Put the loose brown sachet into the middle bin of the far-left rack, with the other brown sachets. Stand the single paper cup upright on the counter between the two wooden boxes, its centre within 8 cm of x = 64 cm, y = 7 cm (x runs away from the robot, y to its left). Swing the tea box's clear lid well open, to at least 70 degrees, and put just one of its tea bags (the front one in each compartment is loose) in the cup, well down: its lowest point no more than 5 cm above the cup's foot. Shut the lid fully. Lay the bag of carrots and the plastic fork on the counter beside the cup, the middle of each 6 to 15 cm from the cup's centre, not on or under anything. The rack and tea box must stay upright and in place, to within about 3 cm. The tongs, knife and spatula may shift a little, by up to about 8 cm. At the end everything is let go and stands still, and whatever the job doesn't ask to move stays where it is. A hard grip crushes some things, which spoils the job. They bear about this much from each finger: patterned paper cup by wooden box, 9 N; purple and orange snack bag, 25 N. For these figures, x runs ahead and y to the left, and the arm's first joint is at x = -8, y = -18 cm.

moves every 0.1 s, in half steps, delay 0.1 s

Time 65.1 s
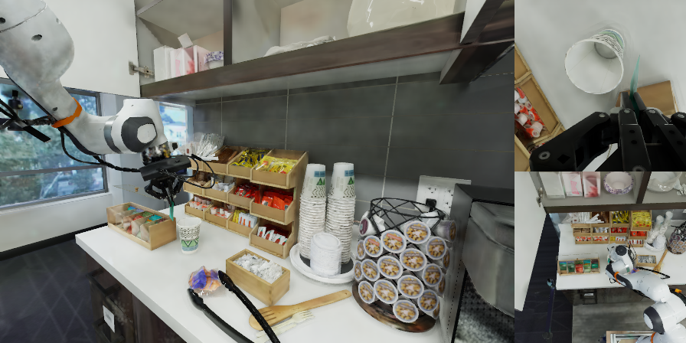C510 R432563430511595528415524453006e399458305

R557562553493520507495
R533580538495512505495
R517592522494506503495
R510594517
R510594517e526542545
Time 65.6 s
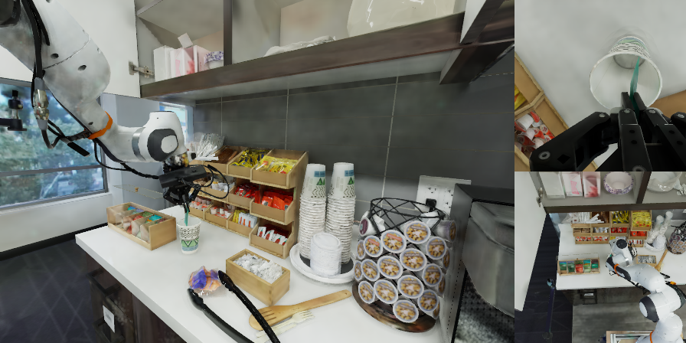C510 R438573436509596525411520458006e404465315

R509614511e528546549
R511604509
R511580509
R511546509
R513520506
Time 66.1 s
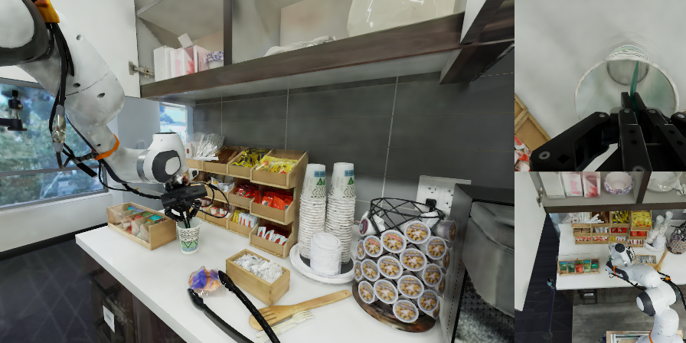C510 R438589436508597524411518458006e407470320

R513506506
R513502506
R513502506
R513504506
R511504505
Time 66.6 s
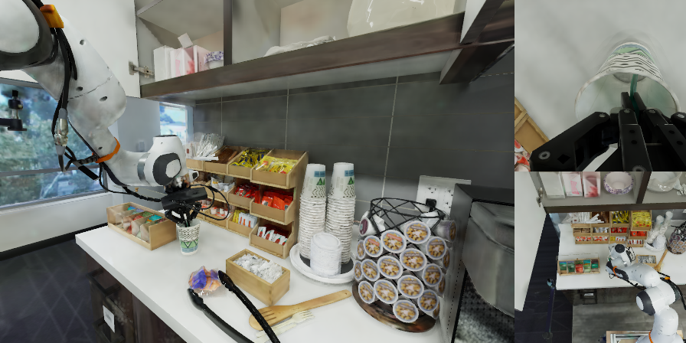C510 R438589436510597524411519459006e407471321

R507506505
R503506506
R501504504
R499502504
R498500502
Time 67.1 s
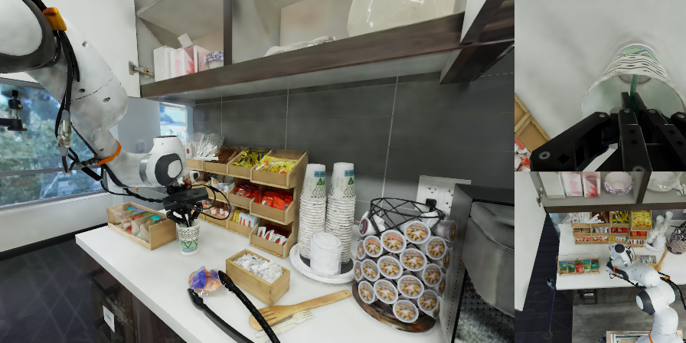C510 R439590437510597524411520459006e408471321

hold
hold
hold
hold
R500500498500500500515
R500500498500500500515
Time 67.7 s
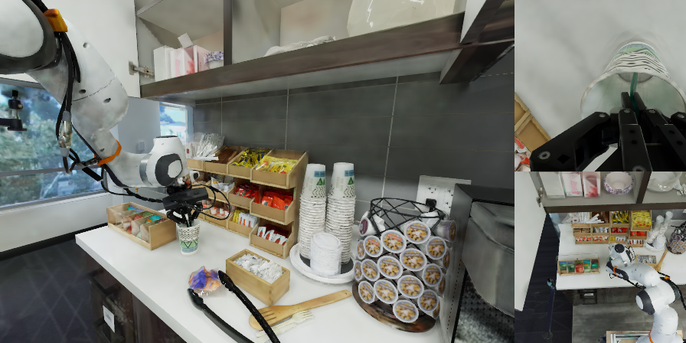C510 R439590437510596524411520459006e408471322

R500500498500500500514
R500500498500500500506
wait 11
R500478498
R500454498
R498418496502504500500
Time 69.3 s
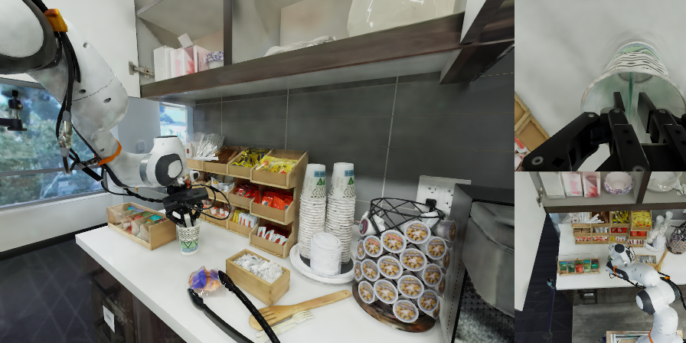C510 R439589437510596525411520459021e407470320

R493386493502506500500
R478384483508516499518
R460394475514526498518
R441424461522538499516
R426448455530546496507
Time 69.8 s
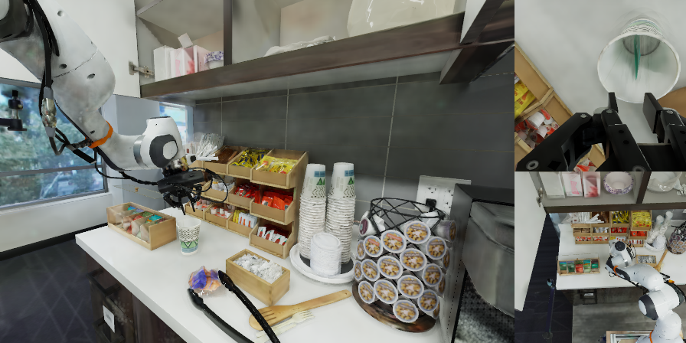C510 R436571439515594532407524471039e403464314

R425468449533550494500
R442480453528540496500
R450480454526538499500
R467478462522532499500
R465476466524534497500
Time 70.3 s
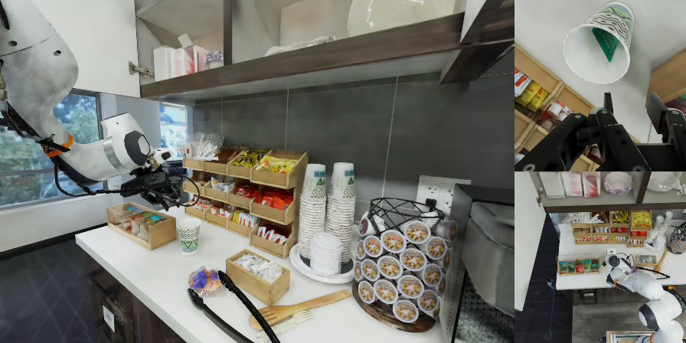C510 R424568434527586543405530500039e395458307

R468476472522532499500
R460476473526534499500
R467476476524532499500
R461474477528536496500
R473474481522530497500
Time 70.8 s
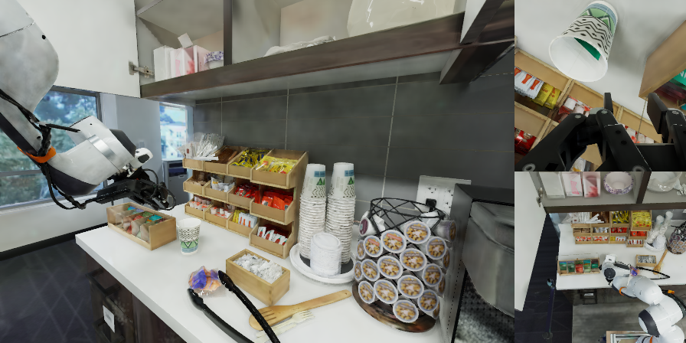C510 R416567431536579550407529522039e390456304

R463470482528538494500
R452466490533540494500
R437464496541544493500
R423462510545538492500
R416462523545534492500
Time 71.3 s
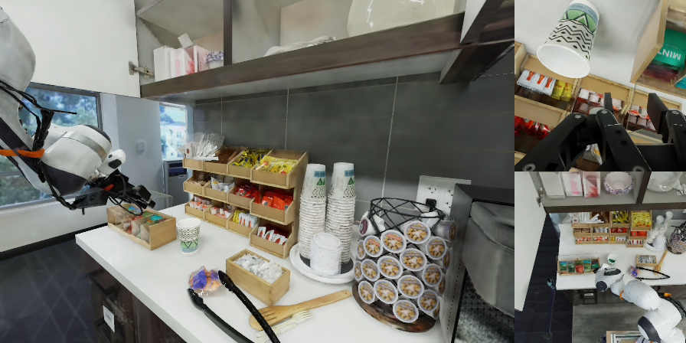C510 R403565431549567556415522547039e385455303

R413464547545522492500
R410470572545512492500
R407476596545502492500
R406482613545498492500
R403486621545496490500
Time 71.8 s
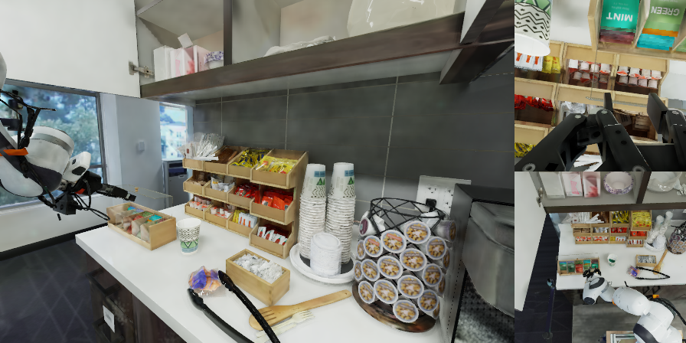C510 R384561440553549569418509556039e378458307

R397486626545494490500
R411488610539494491500
R427488594531496492500
R460488566521500493500
R483486544513502494500
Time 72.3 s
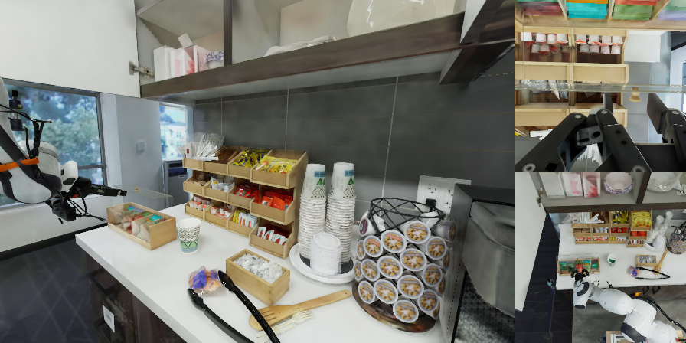C510 R367561456550532581415500553039e371465317

R498484529509504495500
R505482520507504495500
R504482516505504495500
R504484514505504493500
R502488512503502496500
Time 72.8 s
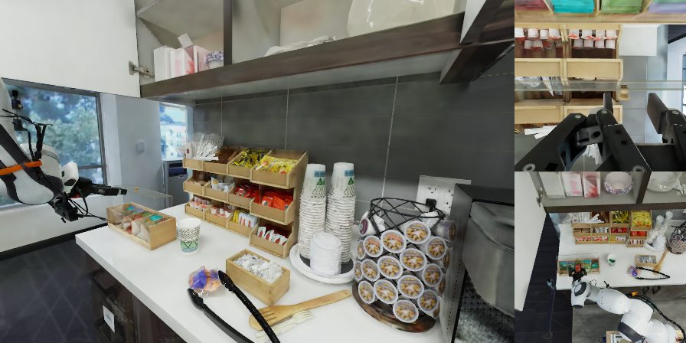C510 R367559458551529581416499554039e369467320

R501494508
R501498504
hold
hold
hold
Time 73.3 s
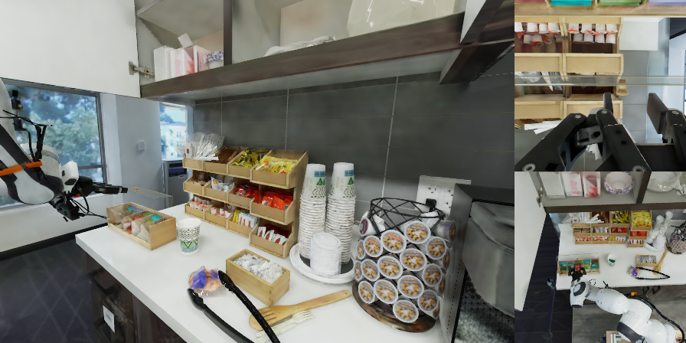C510 R367559459552528581416499554039e369468320

hold
hold
R505500507
R510500515496500501500
R518502528494500503500
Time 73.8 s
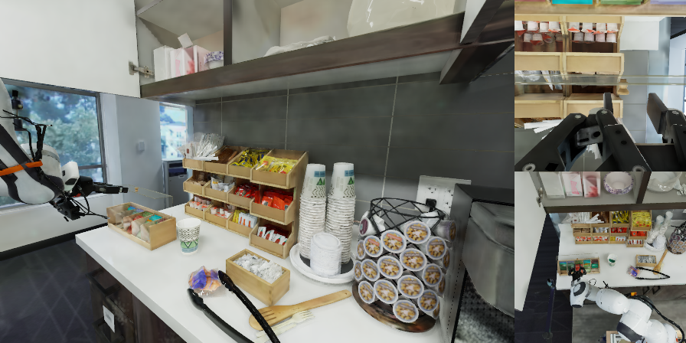C510 R368558460552527581416500554039e369468321

R523506539491500507500
R528512547487500510500
R533516552485500512500
R526516545487500512500
R519516538489500509500
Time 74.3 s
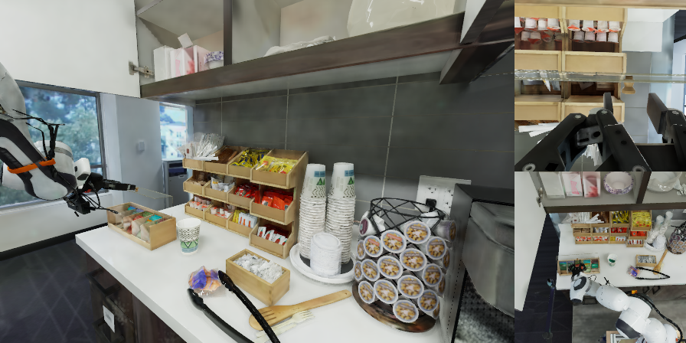C510 R373557467551531580416501554039e370470323

R509516523491500509500
R500516514493500509500
R497514506495500509500
R499512504495500507500
R498512502495500507500
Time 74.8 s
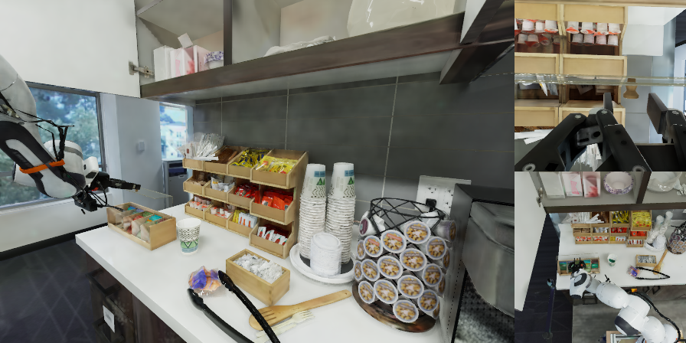C510 R374558470551532580416501554039e371472325

R498510500495500507500
R500508500495500507500
R500506500
hold
hold
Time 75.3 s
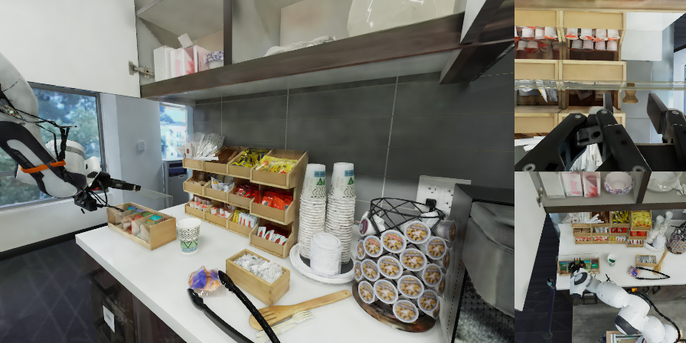C510 R374559470550536579416500554039e372472326

hold
hold
hold
hold
hold
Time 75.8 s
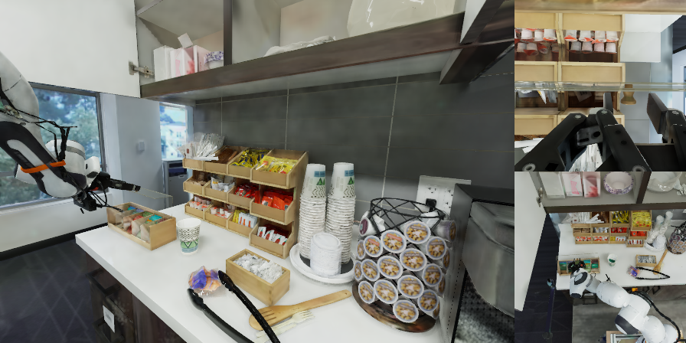C510 R373559470550536579416500553039e372472326

hold
R502500500502502500462
R502500500502502500462
R502500500502502500464
R502498500502502500474
R502498500502502500483
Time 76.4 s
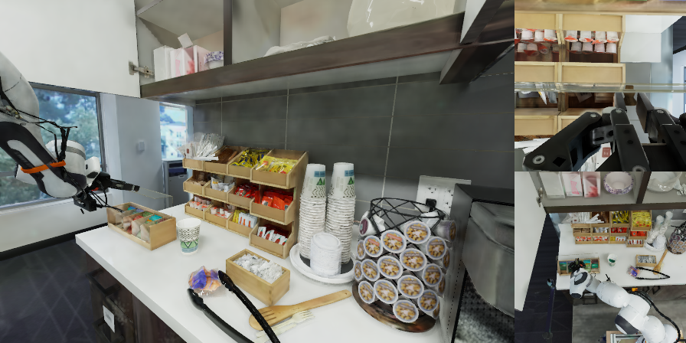C510 R374560470550537579416500554015e372472326

R502498500502502500485
R502498500502502500485
R502498500502502500485
hold
hold
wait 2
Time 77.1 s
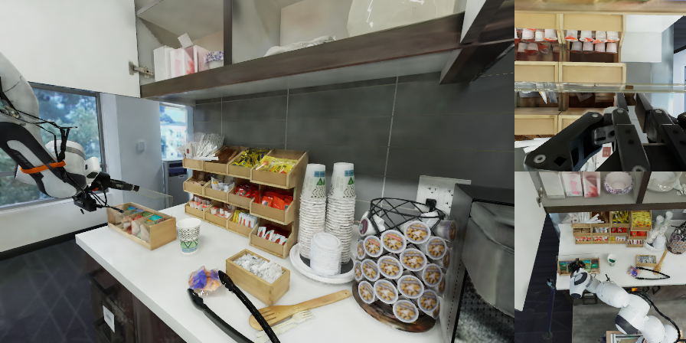C510 R374560470550536579416500554015e371473326

R492506487515500492490
R484512472528500482490
R473522461539498475490
R468526454545496470490
R468532452544494468490
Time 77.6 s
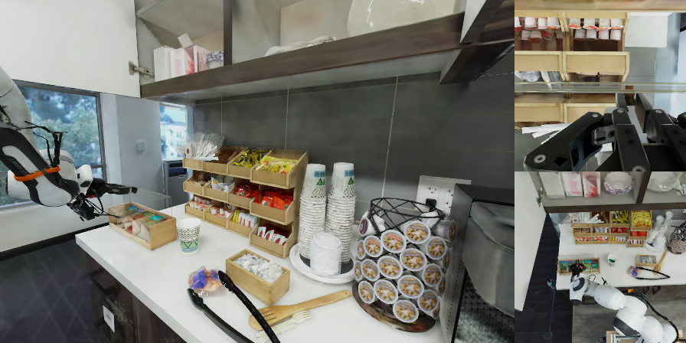C510 R372562466555518581417499556015e367475327

R468534454544494468490
R470540457531492478490
R471542461518492486490
R473548465507492493490
R476554467498492498490e497512508
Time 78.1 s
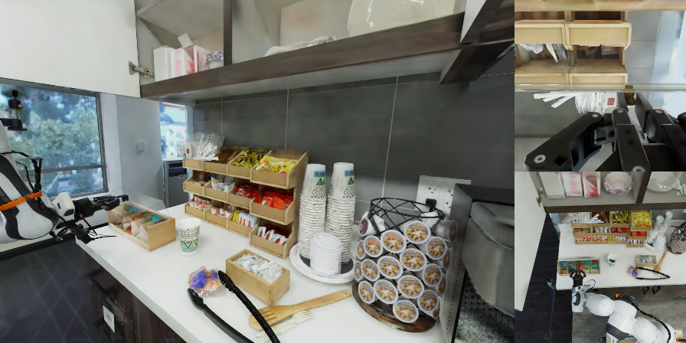C510 R367568459557492582418498557016e359482330

R476562467490492503490e509504507
R476570467483492508490
R478576471477492511490
R481580474473492513490
R485586478472492516490
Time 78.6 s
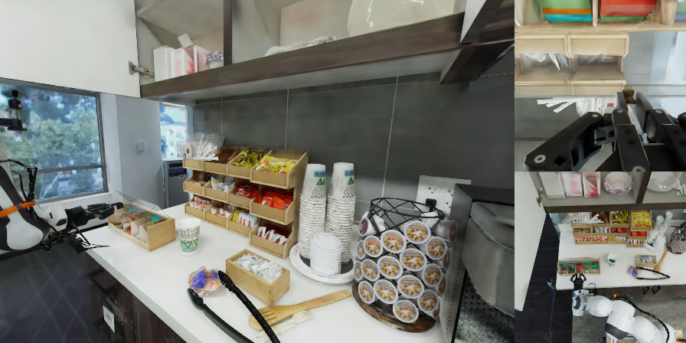C510 R364575455556496582417499556016e359484332

R488592481468492518490
R492592485468494518490e534502514
R495594489468496518490e538504517
R499594494466496516490
R504594499466496516490
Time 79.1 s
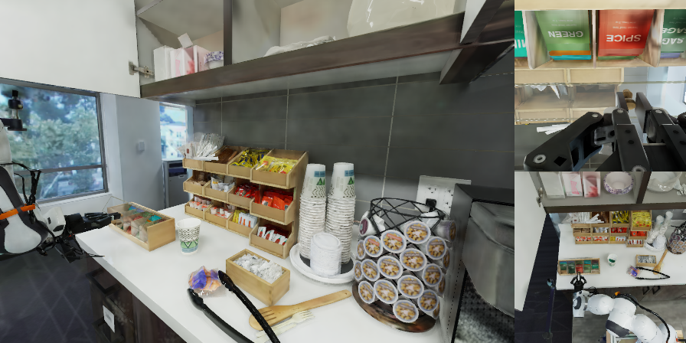C510 R363586453555511583417498555016e362485333

R507592505468496516490
R509590511468496514490
R509578511471498512490
R507568511473498511490
R505554509479498509490e531518518
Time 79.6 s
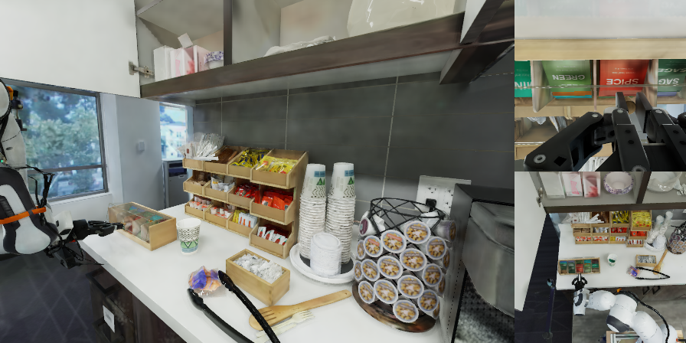C510 R364597454553525581417498555016e366487336

R503546506483498506490e528516517
R501538504484496504490
R500534502486496502490
R498530502488494502490
R498526500488494502490
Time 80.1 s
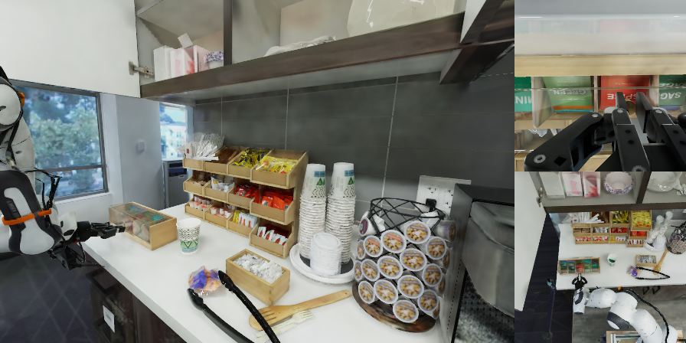C510 R365600455553529580417498556015e368488337

R498524500488494502490
R498522500488494502490
R498520498490494501490
R498516498494496501490
R496512497
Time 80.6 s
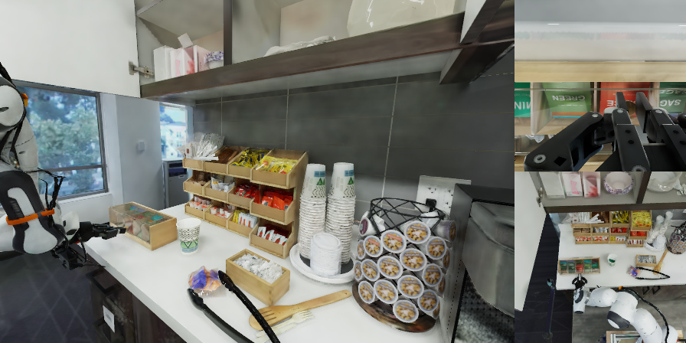C510 R365601456552532579416499555016e369489338

R496510497
R495506495
R494504497
R494502497
R494500497
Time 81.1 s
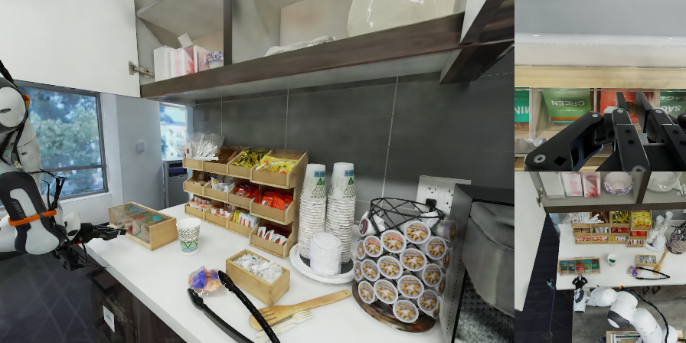C510 R365603456551533579416500554015e370489338

R494498497
R494498497
R494498497
R494498497
R494498497
R494498497
R494498497
R494498497500500500517
R494498497500500500517
R494498497500500500517
R500492500502500500510
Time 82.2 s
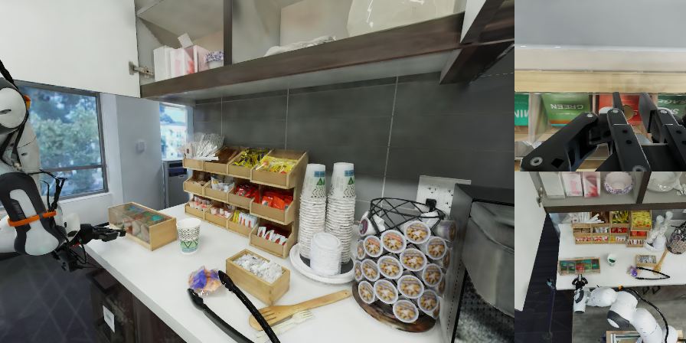C510 R364605455550534579416500554031e370489338

R504482503
R507480505
R507480505
R505480505
R504482503
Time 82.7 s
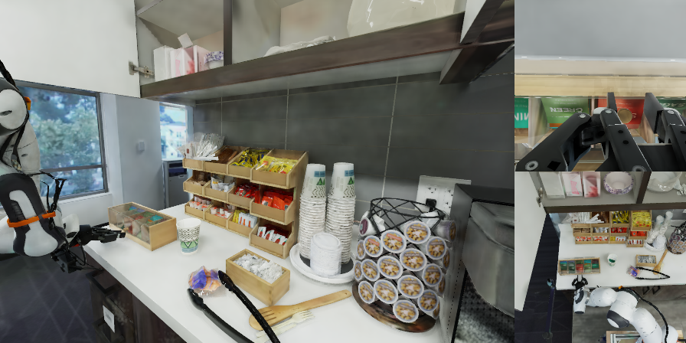C510 R364604455551534579416500554033e370490339

R502488502
R502494500
R504500498
R503502496
R501502496
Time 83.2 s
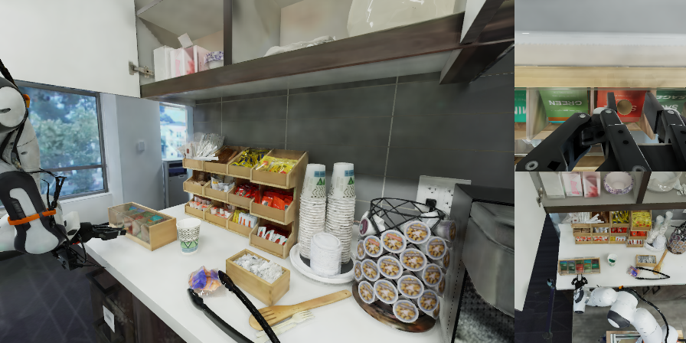C510 R364602456551533579416499554033e370489338

R499502496
R498502496
hold
hold
hold
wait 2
